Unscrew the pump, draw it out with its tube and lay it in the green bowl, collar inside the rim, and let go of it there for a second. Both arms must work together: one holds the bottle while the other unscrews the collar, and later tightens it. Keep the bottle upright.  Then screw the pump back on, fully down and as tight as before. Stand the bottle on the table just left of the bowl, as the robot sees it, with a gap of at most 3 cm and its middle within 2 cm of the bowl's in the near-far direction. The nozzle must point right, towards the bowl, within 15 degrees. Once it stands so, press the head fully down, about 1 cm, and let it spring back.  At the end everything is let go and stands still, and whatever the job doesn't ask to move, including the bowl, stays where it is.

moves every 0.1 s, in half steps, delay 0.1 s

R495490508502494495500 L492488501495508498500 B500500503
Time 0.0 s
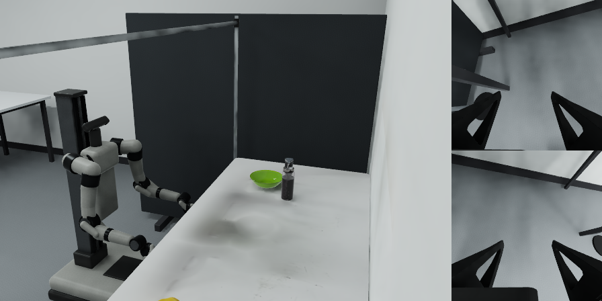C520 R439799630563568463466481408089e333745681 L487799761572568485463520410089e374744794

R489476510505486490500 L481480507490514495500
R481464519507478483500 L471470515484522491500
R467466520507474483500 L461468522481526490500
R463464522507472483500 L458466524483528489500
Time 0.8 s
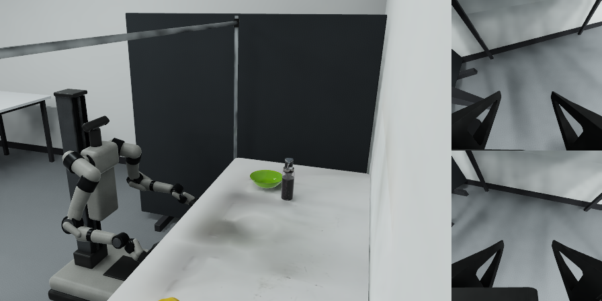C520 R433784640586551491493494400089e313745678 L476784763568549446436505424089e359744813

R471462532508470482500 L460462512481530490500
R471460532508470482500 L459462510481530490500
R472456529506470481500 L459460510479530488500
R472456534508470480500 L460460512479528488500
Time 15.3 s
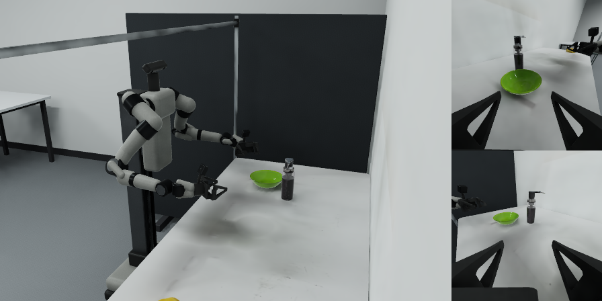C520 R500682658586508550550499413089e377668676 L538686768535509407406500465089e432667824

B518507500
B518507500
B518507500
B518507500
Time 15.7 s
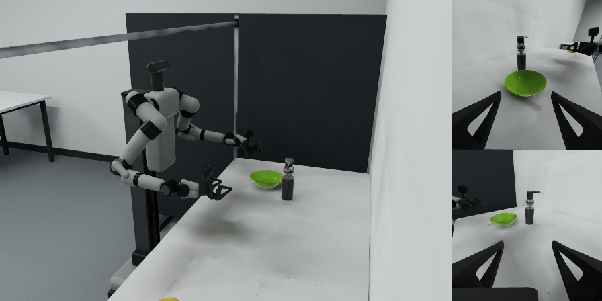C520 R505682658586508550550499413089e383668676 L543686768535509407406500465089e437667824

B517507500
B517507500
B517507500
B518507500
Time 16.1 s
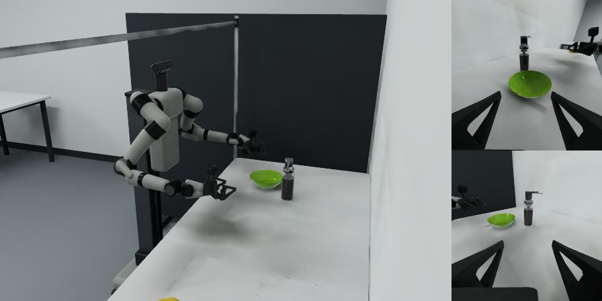C520 R510682658586508550550499413089e387668676 L548686768535509407406500465089e441667824

B518507500
B518508500
B518508500
B518507500
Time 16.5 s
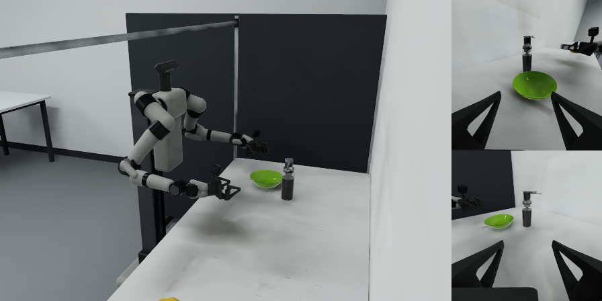C520 R514682658586508550550499413089e392668676 L552686768535509407406500465089e446667824

B518507500
B518507500
B517507500
B517507500
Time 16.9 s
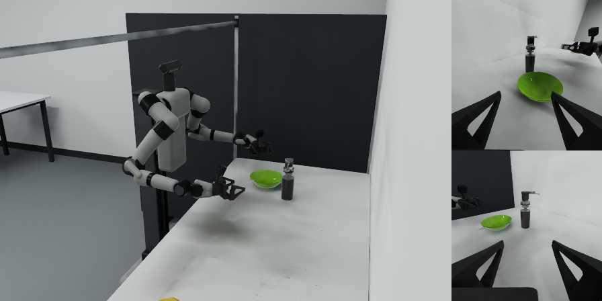C520 R519682658586508550550499413089e397668676 L557686768535509407406500465089e451667824

B517507500
B518507500
B518507500
B518507500
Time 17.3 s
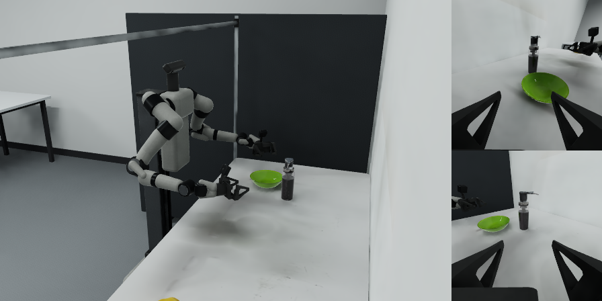C520 R524682658586508550550499413089e402668676 L562686768535509407406500465089e456667824

B518507500
B518507500
B518507500
B518507500
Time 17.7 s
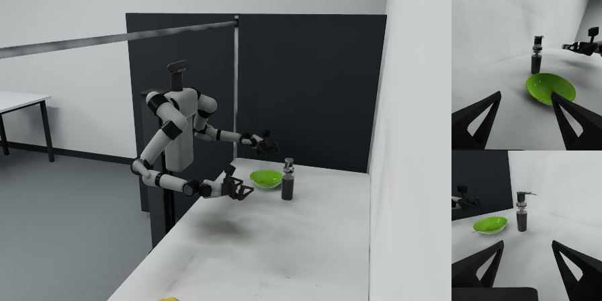C520 R529682658586508550550499413089e407668676 L567686768535509407406500465089e461667824

B517507500
B517507500
B517507500
B518507500
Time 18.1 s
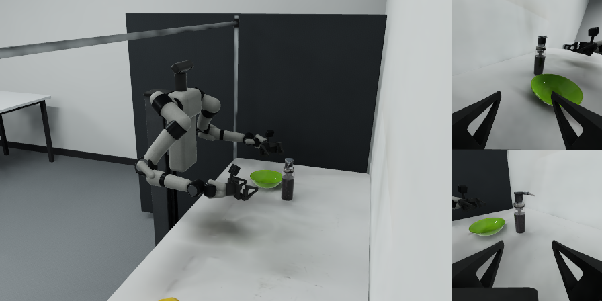C520 R534682658586508550550499413089e411668676 L572686768535509407406500465089e466667824

B518508500
B518508500
B518508500
B518507500
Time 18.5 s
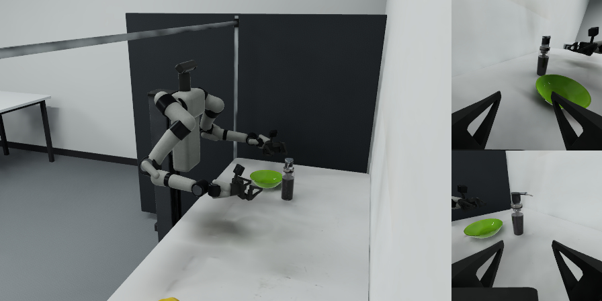C520 R539682658586508550550499413089e416668676 L577686768535509407406500465089e471667824

B518507500
B517507500
B517507500
B513505500
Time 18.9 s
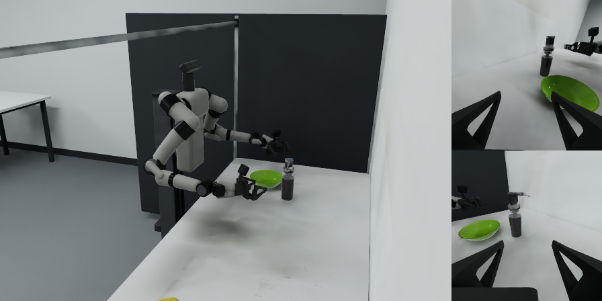C520 R543682658586508550550499413089e421668676 L581686768535509407406500465089e475667824

B508503500
hold
hold
hold
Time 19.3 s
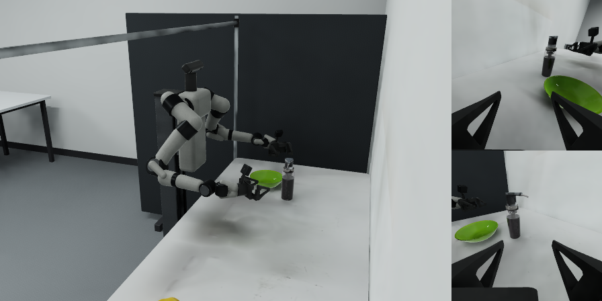C520 R546682658586508550550499413089e423668676 L584686768535509407406500465089e478667824

hold
R507494521502504499500 L496500476497502499500
R517490541501508497500 L492504454497504499500
R523488564502510495500 L486506433497506499500
R523490564504514494500 L487498428497506497500
R520490556505512496500 L490494436
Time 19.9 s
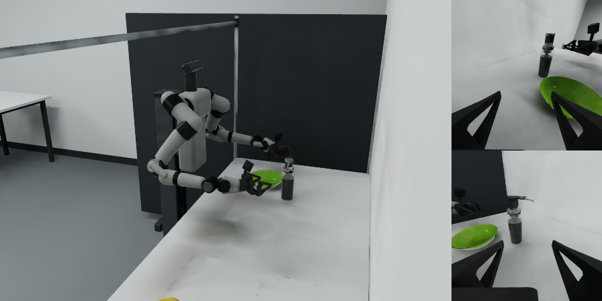C520 R549680667589506545546498411089e423669679 L581689759532509406405498468089e478668822

R522488554503512497500 L490498436499504498500
R525486557502514495500 L489500434499504498500
R523484558504512494500 L490498436497504499500
R528486549502512495500 L490500438497504499500
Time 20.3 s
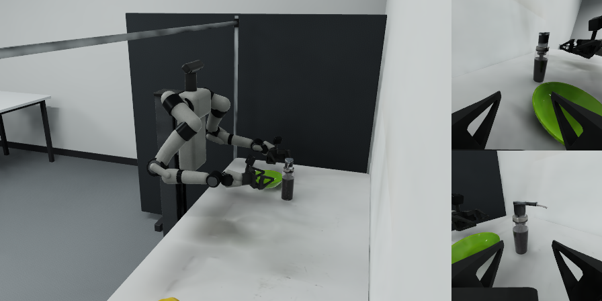C520 R554679680592503539539499408089e423672685 L579690746528508404404499471089e479669819

R535486551502512495500 L490500431497504499500
R535484549504510494500 L490500438497504499500
R532480523501508496500e525504499 L491502439497504499500
R532484506e528500488 L491502433497504499500
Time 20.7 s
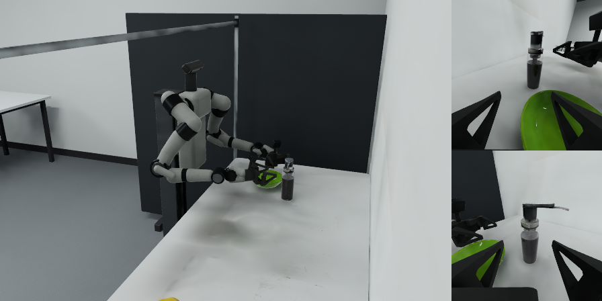C520 R559679690595501533533501405089e425674689 L576690733525506403403500475089e481671815

R529490502 L490504436
R516498503 L496502446498502501500
R506498500 L500502453
L500502458499502498500
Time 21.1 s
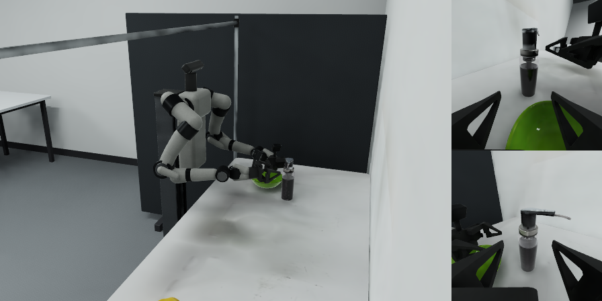C520 R563677691595500532532500405089e429674687 L574691720522505403402500478089e484673810

L500504466
L501504474
Re501494491 L501498478
Re502494487 L502498482
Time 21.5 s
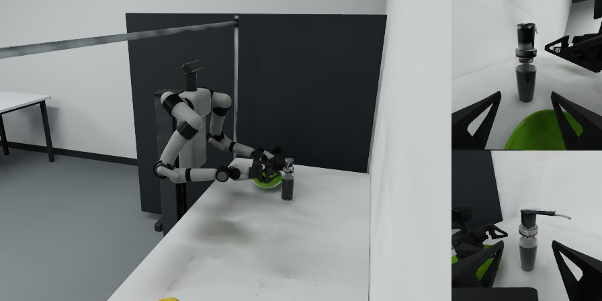C520 R563677691595500531531500405089e429674687 L573692715521505402402500479089e485674807

R500496500 L503500484
L502502482
L504502482
L505502483
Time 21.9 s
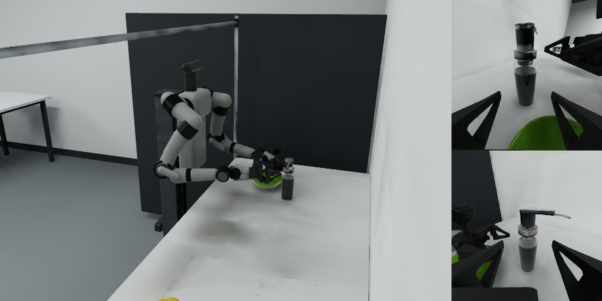C520 R564677691595500531531500405089e429674687 L574692712522505402402500478089e486674805

L504500488
L502500493
Re500494489 L501500496
Re500494489
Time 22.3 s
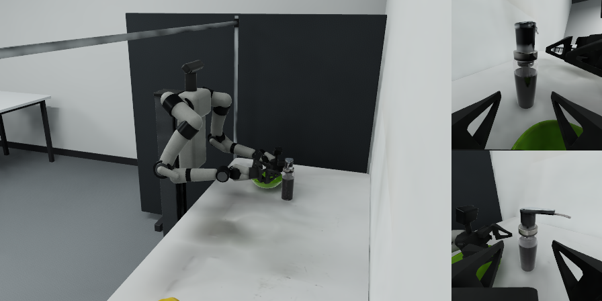C520 R563677691595500531531500405089e429674686 L574692711522504402402500478089e487674804

hold
hold
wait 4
R520498508 L505500477
R541498513 L510502456501502502500
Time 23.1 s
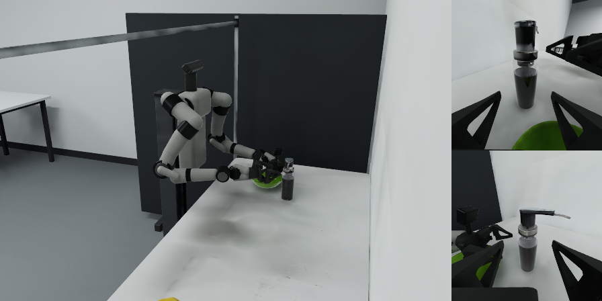C520 R564677691595500531531500405089e430674685 L575692710522505403402500478089e488674803

R552492513 L512496445
R550486508 L517494453
R541488508 L514496463
R532492506 L510498469
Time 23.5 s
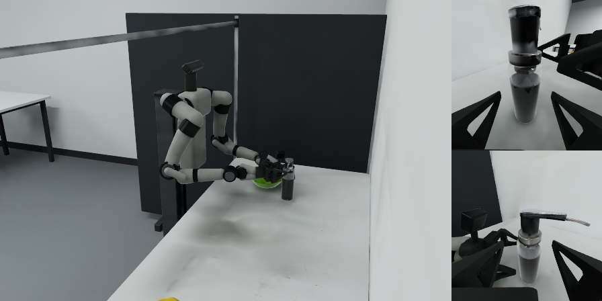C520 R572678694595500532532500405089e437674684 L577693700521505402402500479089e492675797

R527492505 L508498476
R520492503 L506496481
R518492504 L503496486
R518494502 L504498488
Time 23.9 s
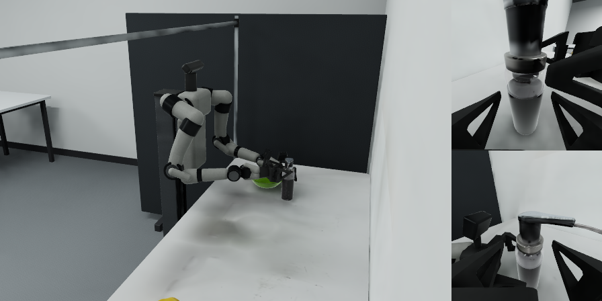C520 R576677695595500532532500405089e442675685 L578693695521505402402499479089e495674793

R518494504 L503498486
R518492504 L505498485
R517492507 L503496484
R513492506 L499494485
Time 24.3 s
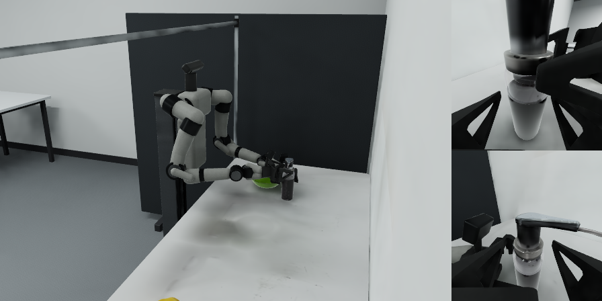C520 R579677696595500531531500405089e444675685 L579694693521506402402499479089e496674791

R507496502502500499460 L500492494498500501460
R504498501502500499460 L499492498498500501460
R504496501502502499460 L500494500500500500460
R503492501502500499460 L500494500499500498460
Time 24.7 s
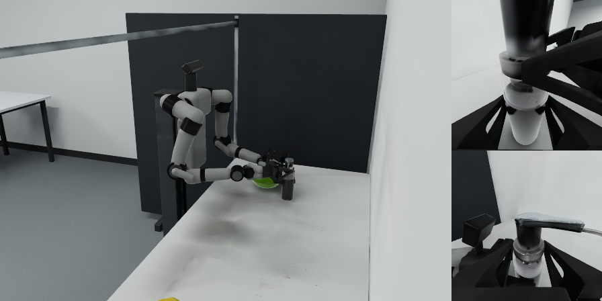C520 R580678696595500531531500405054e445675685 L579694692521506402402499479058e496674790

R504492505502500499460 L500496500500500500460
R503494503499500498460 L500496500500500500460
R501494504499500498460 L500496500
R501494504 L498496501
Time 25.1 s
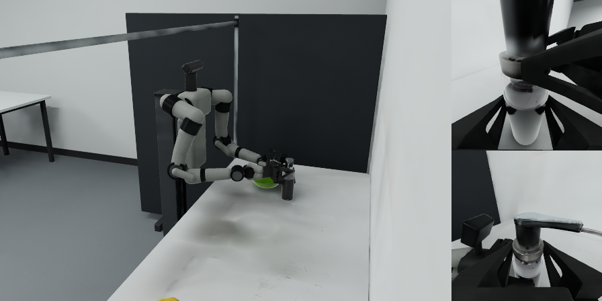C520 R580678696595500531531500405052e445675686 L579694692521506402402499478058e496674790

R501494504
R501496504 L499496498
R501496502 L499494498
R501496502
R501496502
R501496504 L498496501
R501496502 L500496500
R501496504502490499490 L497496499499506498490
R499496504502482499490 L497496499500514500490
R499494504500470500490 L497496499500522500490
R498492505500464500490 L492494496497528499490
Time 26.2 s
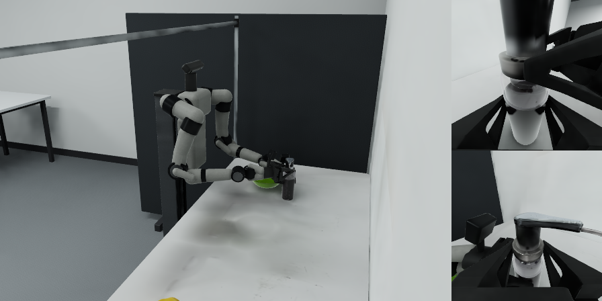C520 R580678696593500538538501407052e447674684 L580694692517506402401499483058e498673790

R497492503499460498490 L490494497497528499490
R497496503499462498490 L492496496500528500490
R497492503499462498490 L492496495500528500490
R496494501498462501490 L492494495498528501490
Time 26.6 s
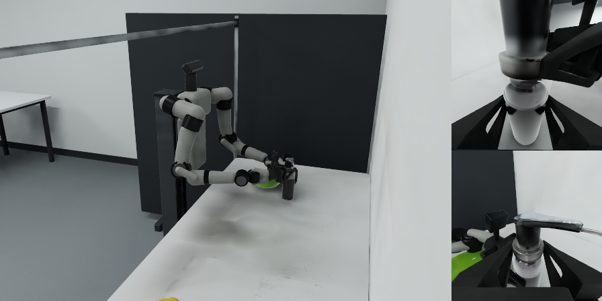C520 R580678697580499560560501420052e452671677 L579694693499506400400499501058e505670789

R496494501497462499490 L491494493498528501490
R496494499499462498490 L491496493498528501490
R498492501500462500490 L491494493498526501490
R498494501500464500490 L494494496498526501490
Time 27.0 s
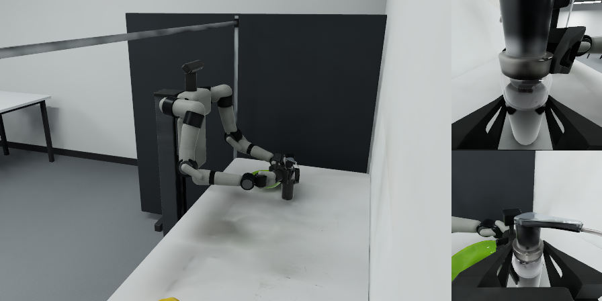C520 R579678697561500579579500439052e460666672 L578694693480506402402499520058e513665785

R501492502502468499490 L497494497498524501490
R503490501501472497490 L499494496498520501490
R502488499501486497490 L499494496499510498490
R502484499 L498494494
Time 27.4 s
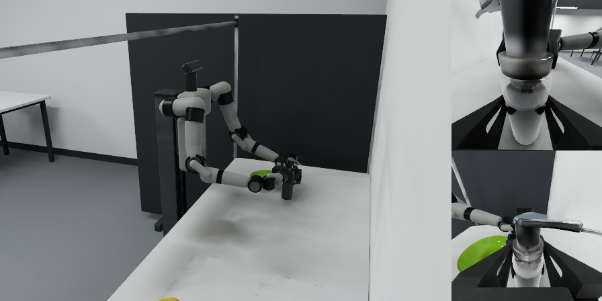C520 R579677697543500590590500457052e469661670 L577694693466505406406498534058e519660780

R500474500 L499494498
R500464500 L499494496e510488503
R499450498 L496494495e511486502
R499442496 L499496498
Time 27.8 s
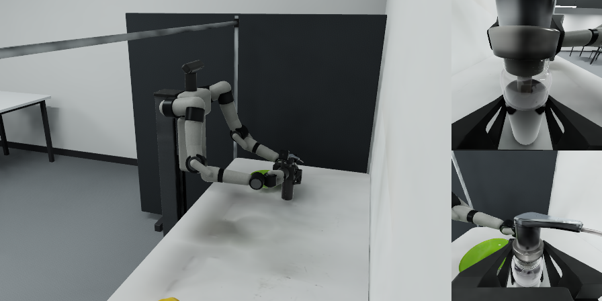C520 R580673698542499591591500458052e470660669 L577694692465506406406499535058e520659780

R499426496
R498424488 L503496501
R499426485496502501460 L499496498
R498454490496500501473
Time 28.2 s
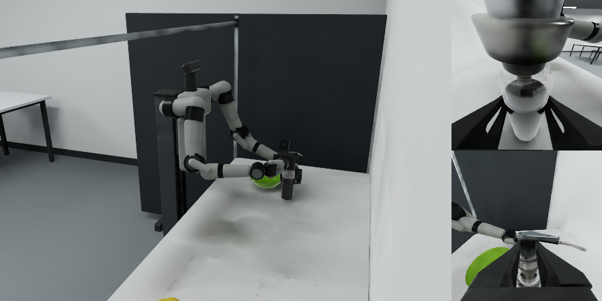C520 R580659699542498591591500458017e468659666 L577693692465505406406499535058e521659780

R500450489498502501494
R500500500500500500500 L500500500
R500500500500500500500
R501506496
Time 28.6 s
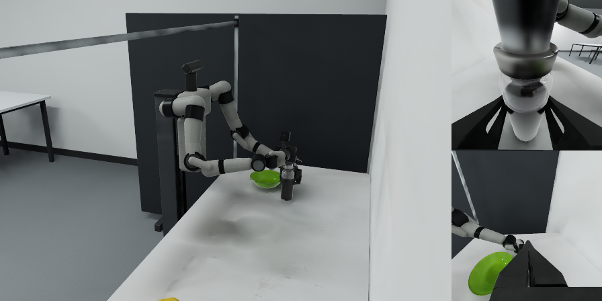C520 R580652699541499591591498459000e469656664 L577694692465505407406499535058e521659780

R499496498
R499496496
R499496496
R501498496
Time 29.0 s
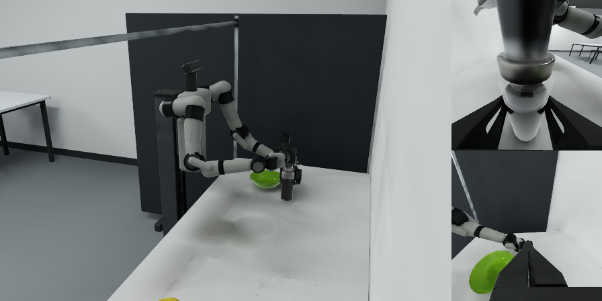C520 R580653699541499591591500459000e468657664 L577694691465505406406499535058e521659780

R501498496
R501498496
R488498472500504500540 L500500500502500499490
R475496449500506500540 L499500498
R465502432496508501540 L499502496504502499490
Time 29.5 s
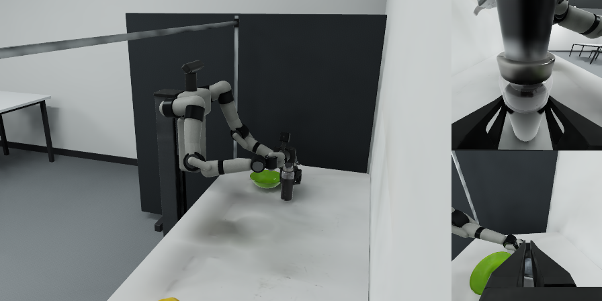C520 R579651695543497590590499457029e466657663 L576694691465505406406499535058e521659780

R461512433497508503540 L499502496506502498490
R460512436499506503540 L499500498506500498490
R473510461498504501534
R479530471496502501518 L500500500
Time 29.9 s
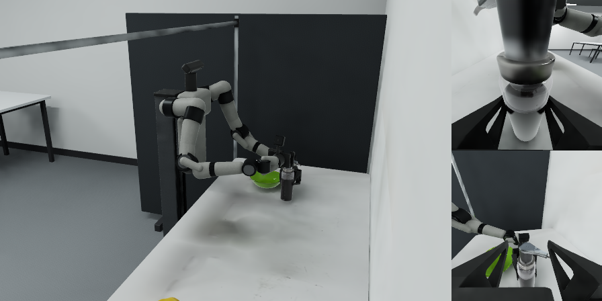C520 R573652684548499588588500452078e460657660 L576694690465507407406500535058e521658780

R480548473498502501506 L500500500504500499490
R479564465 L499500498506500498490e507490508
R485572476 Le509488507
R493560492
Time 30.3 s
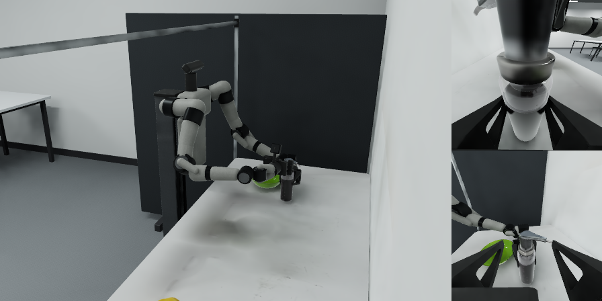C520 R570661678549499587587500451089e457658661 L575694690465510407406500535058e521658781

R498544501 L505498502
R500534511 L505498502
R499530509
R500526506
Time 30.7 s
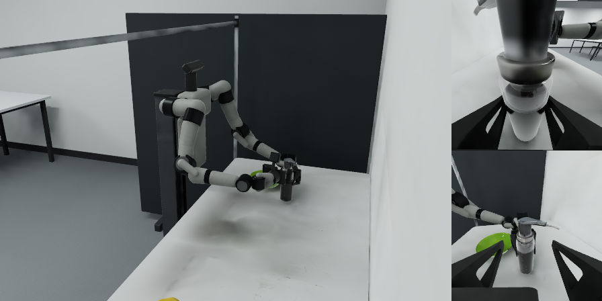C520 R569670677550500587587500450089e458659662 L576694690465510407407500536058e522657782

R499516504
R501510510
R503508514
R505512515
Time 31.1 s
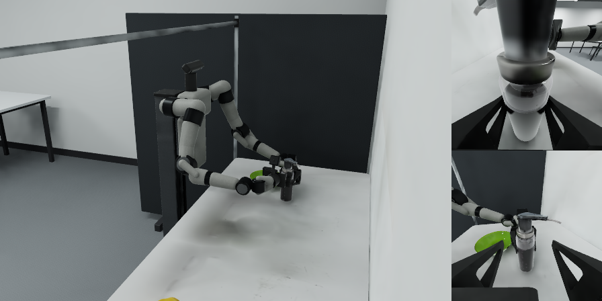C520 R569673677550500587587500450089e459660663 L576694690465510407406500535058e522657782

R505510515
R507512513
R503506509
R500504506e501494496
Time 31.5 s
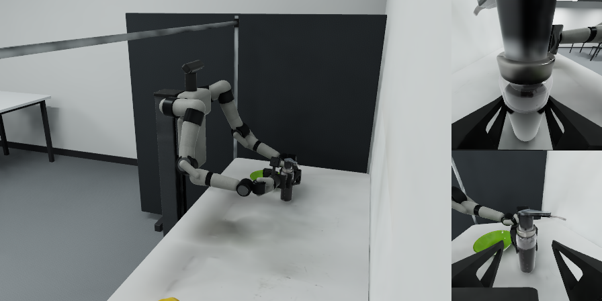C520 R570676679549500587587501451089e460661665 L576694690465510407406500535058e522657782

R499498504
hold
R500500494
R500498494
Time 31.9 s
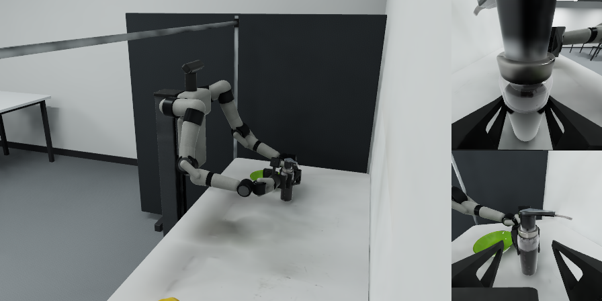C520 R570676682549499587587501451089e460661665 L576694690465510407406500535058e522657782

R499498496
hold
hold
hold
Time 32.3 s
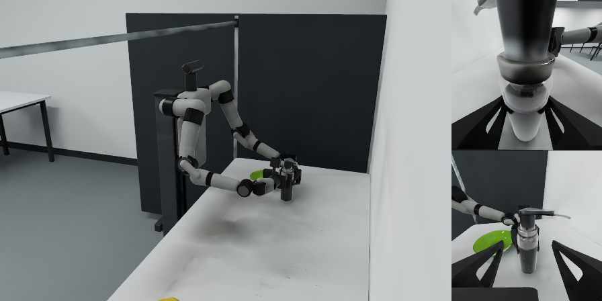C520 R570677681549500587587501451089e460661664 L576694690465510407406500535058e522657782

hold
R511498517
R521498535499502498500
R526496548
R525496551
R522494543
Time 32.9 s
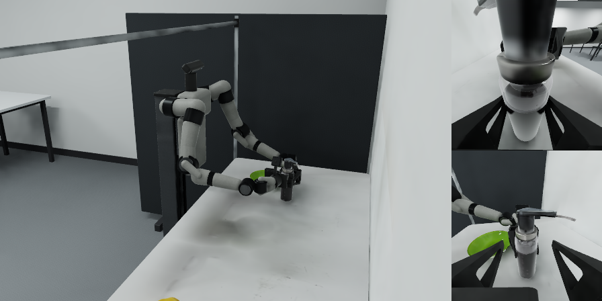C520 R573677686550500587587500450089e461661665 L576694690465510407406500535058e522657782

R520492533
R516494528
R513494525
R510496522
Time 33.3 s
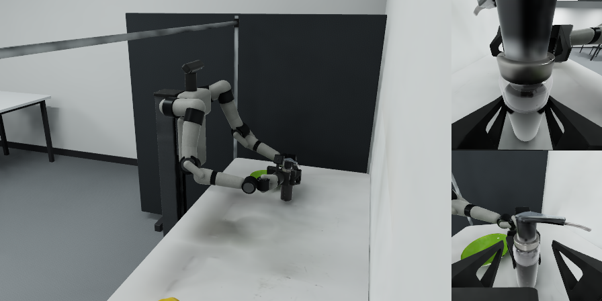C520 R576677690550500586586499450089e463662667 L576694690465510407406500535058e522657782

R510496522
R513494523
R513494525
R512494521
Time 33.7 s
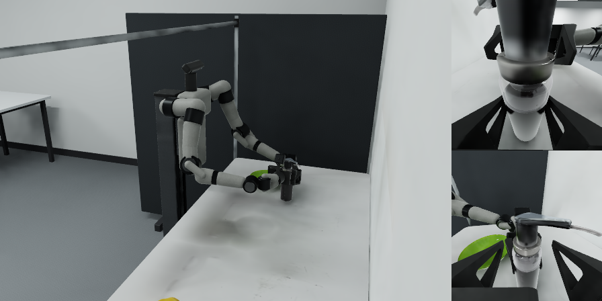C520 R577677692550500586586499450089e464662668 L576694690465510407406500535058e522657782

R508496516500500500460
R504496511500500500460
R503496509502498499460
R503498508502498499460
